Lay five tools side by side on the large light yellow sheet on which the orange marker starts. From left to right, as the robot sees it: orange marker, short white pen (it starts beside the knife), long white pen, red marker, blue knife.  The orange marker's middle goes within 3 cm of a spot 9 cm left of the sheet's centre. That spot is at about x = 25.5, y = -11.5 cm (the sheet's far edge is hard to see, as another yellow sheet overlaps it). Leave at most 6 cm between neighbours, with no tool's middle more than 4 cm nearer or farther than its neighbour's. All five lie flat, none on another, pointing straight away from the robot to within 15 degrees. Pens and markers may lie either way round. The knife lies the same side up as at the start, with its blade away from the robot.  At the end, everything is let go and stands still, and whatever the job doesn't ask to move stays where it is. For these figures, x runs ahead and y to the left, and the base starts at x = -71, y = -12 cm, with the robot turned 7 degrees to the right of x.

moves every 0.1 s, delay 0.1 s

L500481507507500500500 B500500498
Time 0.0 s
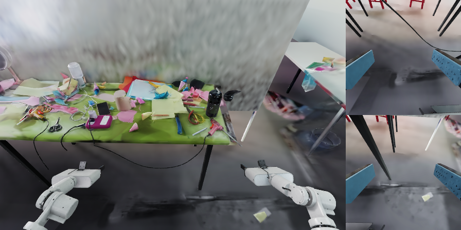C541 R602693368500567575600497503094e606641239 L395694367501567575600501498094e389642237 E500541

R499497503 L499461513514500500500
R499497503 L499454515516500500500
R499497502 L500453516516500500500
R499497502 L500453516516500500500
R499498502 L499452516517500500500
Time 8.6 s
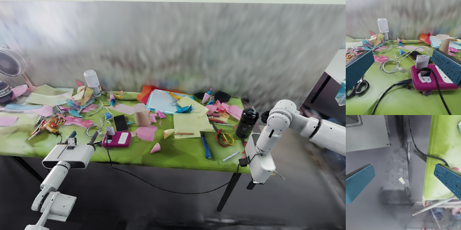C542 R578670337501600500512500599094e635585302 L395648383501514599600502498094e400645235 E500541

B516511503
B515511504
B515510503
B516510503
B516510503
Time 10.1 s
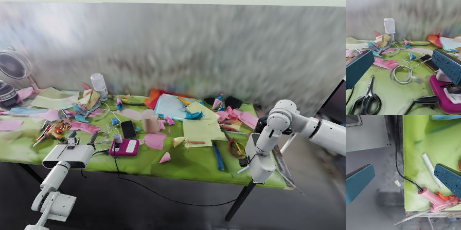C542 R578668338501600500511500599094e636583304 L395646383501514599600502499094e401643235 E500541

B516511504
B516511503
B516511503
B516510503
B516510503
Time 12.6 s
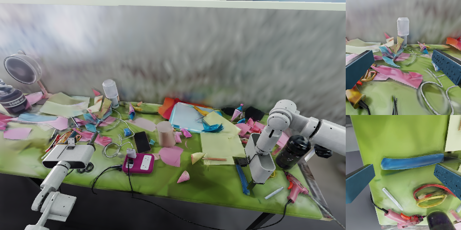C541 R581667341501600500509500600094e639582308 L396646381498514599600502501094e406642234 E500541

B516510504
B516510504
B516511503
B516511503
B516511503
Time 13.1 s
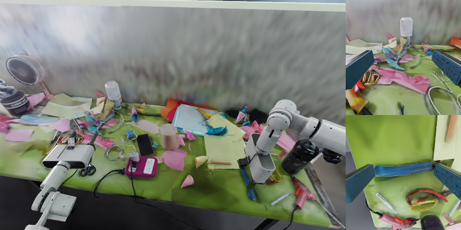C541 R580668339501600500510500600094e637582305 L396646382500514599600502500094e403642234 E500541

B516511503
B516510503
B516510503
B516510503
B516511503
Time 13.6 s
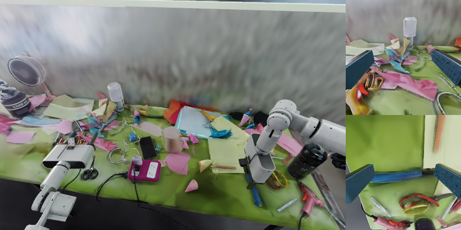C542 R579668338501600500510500599094e637583305 L396647382500514599600502500094e403643234 E500541

B516511503
B516511503
B516511504
B516510504
B516510503
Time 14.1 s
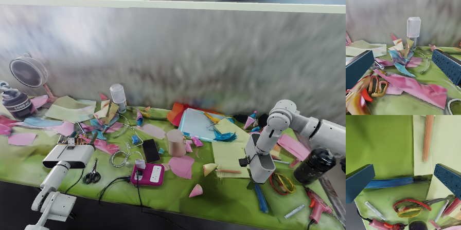C541 R579669339501600500511500599094e637583305 L396647384500514599600502499094e402644235 E500541

B516510503
B516511503
B516511503
B516511503
B516510503
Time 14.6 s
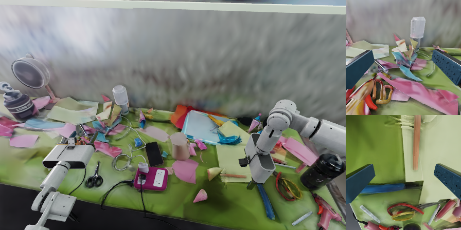C542 R579669340501600500510500599094e637584306 L395648385500514599600502500094e402644236 E500541

B516510503
B516510503
B516511503
B516511504
B516511504
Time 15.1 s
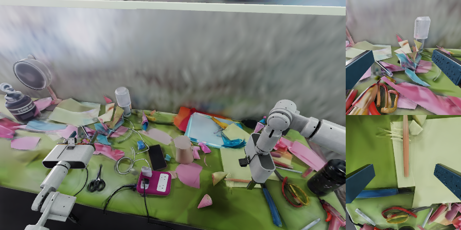C541 R582671338501600500511500599094e640585304 L399649383500514599600502499094e405645235 E500541

B516510503
B512508502
B507505501
hold
hold
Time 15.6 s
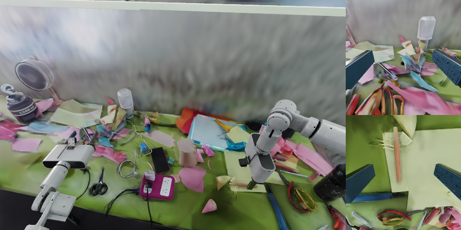C541 R585670341501600500510500599094e643585307 L401648385500514599600502500094e408645237 E500541

hold
hold
R499505498500499501460
R498509496500498501460
R498510496500498500460
R498511496500498500464
